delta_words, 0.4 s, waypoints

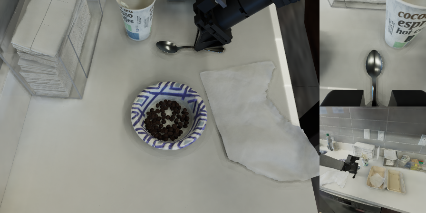R 101 531 429, -71 71 -1, -1 1 100, 7. Camera 544, 1 89 45, 100 -1 0

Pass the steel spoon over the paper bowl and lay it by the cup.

R right 11 up 63 near 16 tipright 4 close 7
